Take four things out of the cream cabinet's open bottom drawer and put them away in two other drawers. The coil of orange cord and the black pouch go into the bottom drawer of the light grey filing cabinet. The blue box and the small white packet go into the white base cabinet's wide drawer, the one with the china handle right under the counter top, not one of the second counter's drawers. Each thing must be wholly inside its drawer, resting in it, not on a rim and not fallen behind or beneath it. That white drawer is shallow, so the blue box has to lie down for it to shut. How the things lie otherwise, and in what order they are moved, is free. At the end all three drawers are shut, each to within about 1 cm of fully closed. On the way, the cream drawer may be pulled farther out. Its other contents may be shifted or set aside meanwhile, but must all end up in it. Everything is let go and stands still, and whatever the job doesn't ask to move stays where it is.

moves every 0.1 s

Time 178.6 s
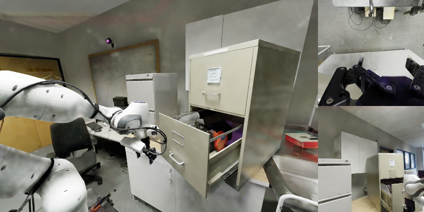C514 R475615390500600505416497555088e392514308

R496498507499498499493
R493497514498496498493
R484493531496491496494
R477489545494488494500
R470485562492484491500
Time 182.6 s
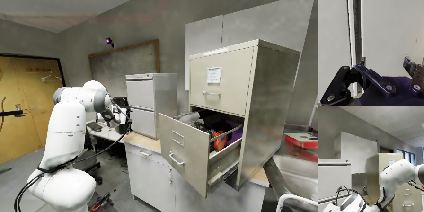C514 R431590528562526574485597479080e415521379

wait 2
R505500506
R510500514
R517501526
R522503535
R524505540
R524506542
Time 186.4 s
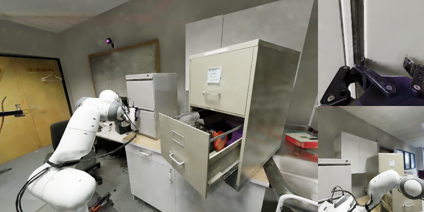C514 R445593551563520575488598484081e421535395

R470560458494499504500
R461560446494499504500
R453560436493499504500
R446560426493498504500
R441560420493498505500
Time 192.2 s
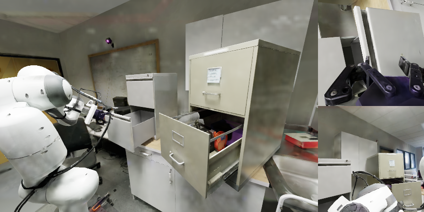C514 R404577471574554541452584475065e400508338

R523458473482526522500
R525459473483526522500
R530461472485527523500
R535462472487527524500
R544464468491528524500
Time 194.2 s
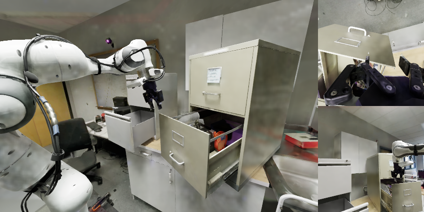C514 R497544404521598502436512576065e406509319

R574497479510512507500
R574500490506509508500
R566505501502506508500
R559510507500504507500
R543519507498502508500
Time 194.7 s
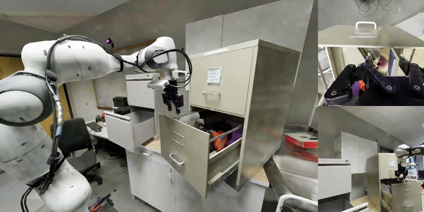C514 R519548398511599506446501584065e415508329

R528525504497500508500
R515528500496499508500
R506528498497498507500
R501521498498498506500
R499515498500498504500
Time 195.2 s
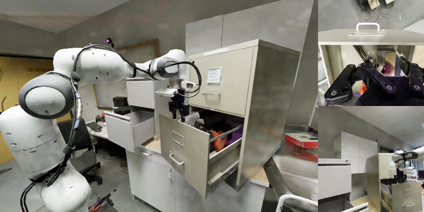C514 R524561399502600498448502585065e422509338

R499508497501498503500
R499502497502498502500
R500499498503498501500
R500497498503498501500
R500497498503497501500
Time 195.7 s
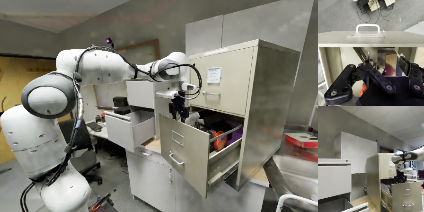C514 R523562399500600498448502585065e422509338

R500497498503497501500
R500497498502498500500
R500497499
R499497501
R499498502
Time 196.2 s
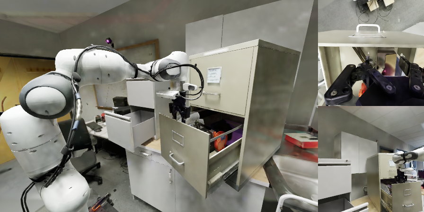C514 R524562398500600499446500584065e422509338

R499499502
hold
hold
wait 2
R496501497
R491501495
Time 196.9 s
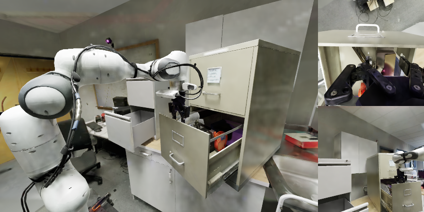C514 R523562398500600500446500584065e421509337

R486501493
R483501491
R481501489
R481501487
R481502486
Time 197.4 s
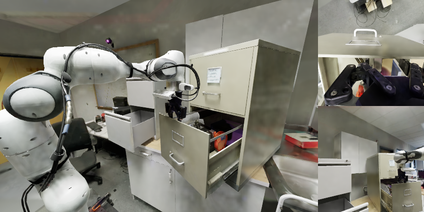C514 R518561397499600502445498583065e418508333

R480502485
R470502479
R461503473497500501500
R451503468497500502500
R444503463497500502500
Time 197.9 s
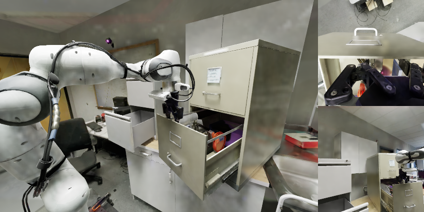C514 R514561394502600502446499584065e413508327

R441503461497500502500
R439503460497500502500
R443503463497499502500
R448503465497499503500
R454502469497500503500
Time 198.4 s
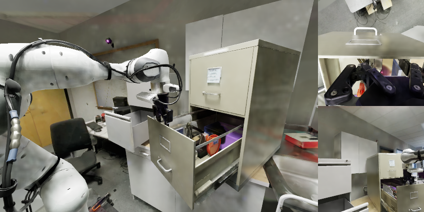C514 R501561386502600503446498584065e403510315

R459502472496500503500
R463502474496500502500
R465502475496500502500
R468502476496501502500
R469502477496501502500
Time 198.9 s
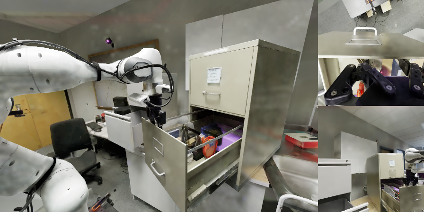C514 R493562381502600504445498584065e397513309

R473502480496501502500
R478502483496500502500
R488500488496500502500
R498498493496501503500
R511495499496501503500
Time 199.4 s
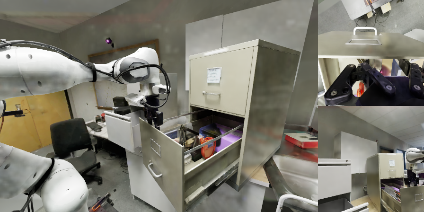C514 R491562380502600504445498584065e395514306

R523492504496501503500
R533489509496501502500
R539488512496500502500
R535490512497500502500
R529492511497499503500
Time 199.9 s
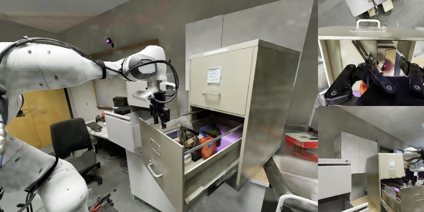C514 R498559382503600502446500584065e401511313

R519494508498499503500
R512494505499500503500
R507495503
R504495501
R503495501
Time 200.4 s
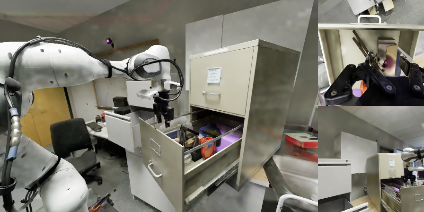C514 R503559383502600501446500584065e404510317

R503496501
R503497501
R503499502
R502500501
hold
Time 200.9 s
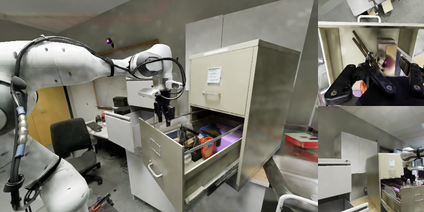C514 R503558384500600500446500584065e406509318

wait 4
R506500502501500498500
R513501504
R532502509503500495500
R550504515505500492500
R569507522506500490500
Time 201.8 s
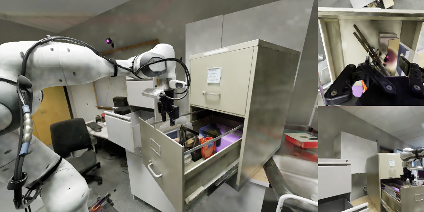C514 R511558385504600503446499584065e409509321

R580510526507501488500
R586515530507501488500
R588518531507502487500
R586521531506502487500
R584523529506503487500
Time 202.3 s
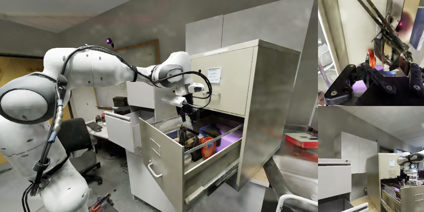C514 R539564395518598513448498585065e420509333

R575523526506503489500
R568523523506504490500
R558520518505503491500
R549517514504503492500
R538512509503502494500
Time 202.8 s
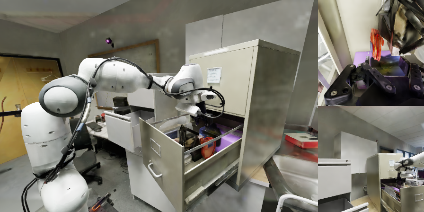C514 R559572404527594519451497587065e430511345

R529508506502502495500
R520503503502501496500
R514500501501501496500
R510499500501500497500
R508499499
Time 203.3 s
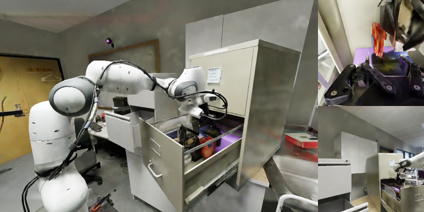C514 R564573405530593519452497587065e432512348

R508500499
R507501498
R506502499
R504502500
R501502501
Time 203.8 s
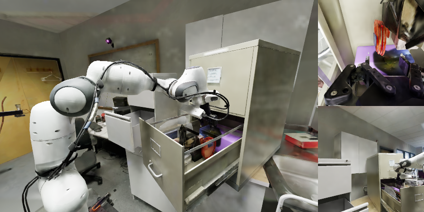C514 R566573404531593520452498588065e433512348

hold
R499500501
hold
hold
hold
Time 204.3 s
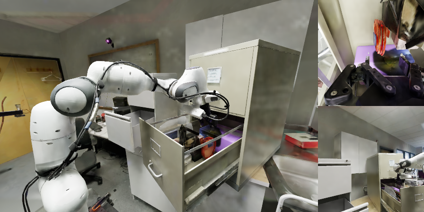C514 R566573405532593520452498587065e433513349

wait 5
R501507502
R503514503
R508528506
R513541508
R516546508
R517546508
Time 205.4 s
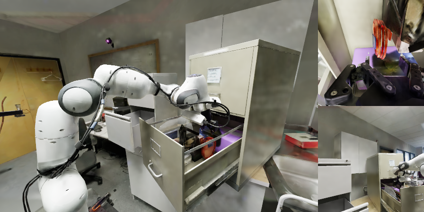C514 R568583407531593521451497587065e436514352

R515539507
R513533506
R511528506
R510526506
R509522505
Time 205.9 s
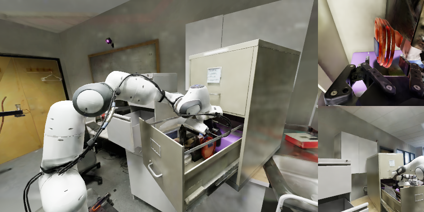C514 R572595409531593520452497587065e441517357

R508518504
R506512503
R504506502
R503502501
R502500501
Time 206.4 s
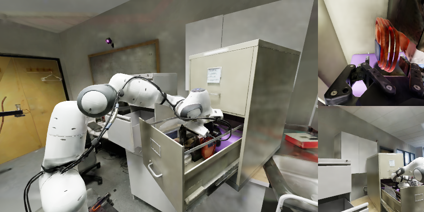C514 R574599410531593520452497587065e442519358

R502500501
R502500502
R502500502
R501500502
R502500501
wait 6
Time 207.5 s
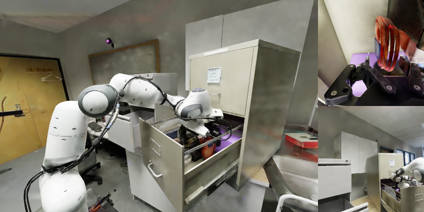C514 R574599410532593520451498587065e443519359

hold
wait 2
R499500500500500500460
R499500500500500500460
R499500500500500500460
R499500500500500500460
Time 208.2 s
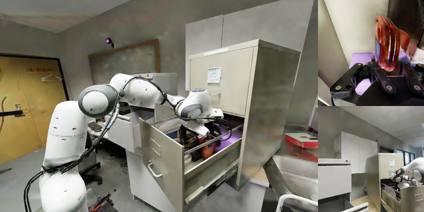C514 R574599410532593520451498587044e443519359

R499500500500500500460
R499500500500500500466
R499501500500500500469
R499500500500500500469
R499500500500500500469
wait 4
R497492498
R495484496
R491471493
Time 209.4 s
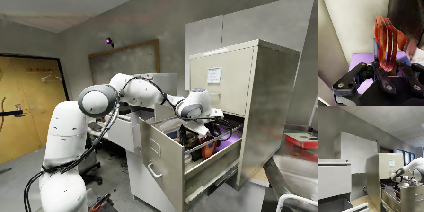C514 R574598410532593520451497587032e442519358

R488458490
R484447487
R482441485
R478438483
R474437482
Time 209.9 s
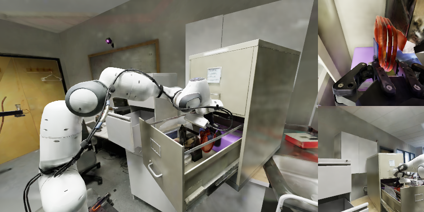C514 R571585408532592522450497586032e438515354

R469434480
R465431478499503501490
R461429478498502500490
R459428477498501499490
R455426479496499498490
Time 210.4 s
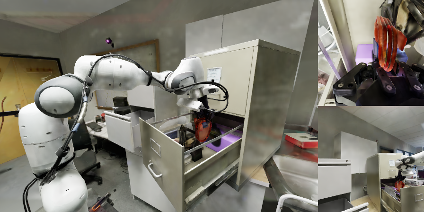C514 R561563401532592521449498586032e429511343

R452424480495497497490
R449428485495496495490
R447433489495495495490
R439444499496495495490
R433453507497495496490
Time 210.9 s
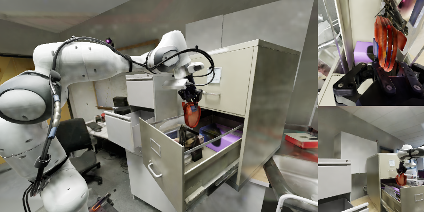C514 R541538399534592521440504580032e416508330

R424467518499495497490
R417478525501496498490
R414489531503496499490
R414494533504497500490
R418498537504498501490
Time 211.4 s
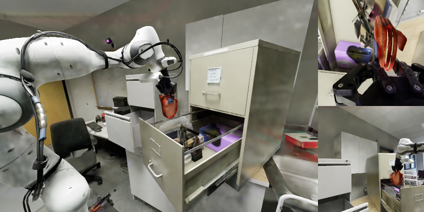C514 R512531413532591527432502574032e406509320

R422500541504498501490
R427502548504498502490
R432503555504498503490
R439504562505499504490
R445504567505499504490
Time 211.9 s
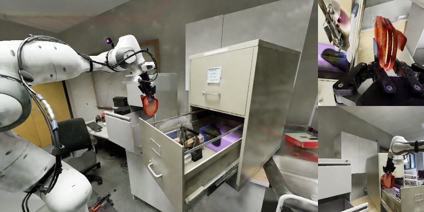C514 R484533433526591532427497569032e402510318

R451504573505499504490
R454504576505499504490
R456502579505499505490
R456500581505499505490
R456498583504499505490
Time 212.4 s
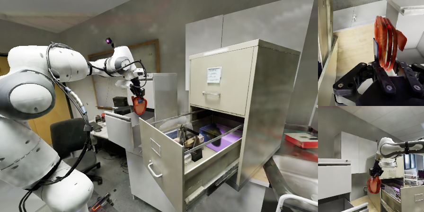C514 R465538457519591536424490564032e405508327

R456497584504499505490
R456499585504499505490
R456501585505499506490
R457508584504499506490
R458514583503499506490
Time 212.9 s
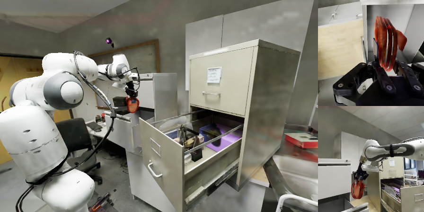C514 R446543485511591540421484559032e410508344

R460523580502500505490
R461530578501500504490
R465538574500500503490
R469543571500500502490
R474542564500501501490
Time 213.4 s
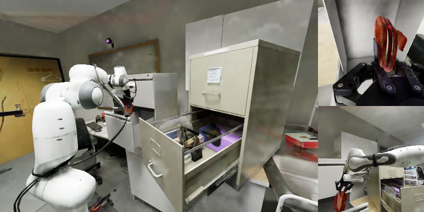C514 R427562512502592538419479555032e414515367

R477539559500501500490
R482529550500502500490
R485521544
R491510534501503499490
R496503527502503499490
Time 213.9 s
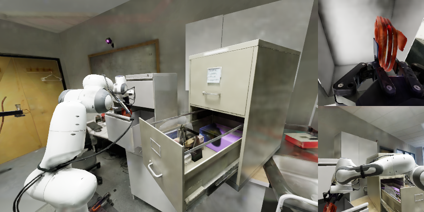C514 R419577526500593536418479554032e416523382

R500495519502503499490
R503490512502503499490
R504487508502504498490
R504487506502503498490
R504488505501503498490
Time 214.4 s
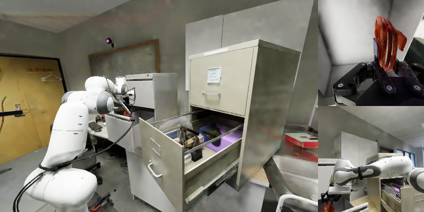C514 R418578529500593537418479554032e416525385

R503490504501503498490
R502492503501503499490
R501495501
hold
hold
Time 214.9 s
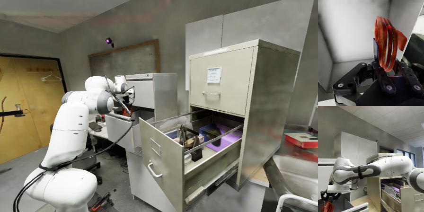C514 R419575530502592538420479555032e416525385

hold
hold
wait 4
R501508500498500499490
R501516501497500499490
R502534504494500498490
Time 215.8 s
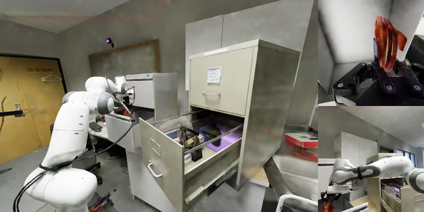C514 R419576529502593536420480556032e416525385

R502549507492501498490
R503561510491501498490
R504567513490501497490
R505563513490501497490
R505557512491501497490
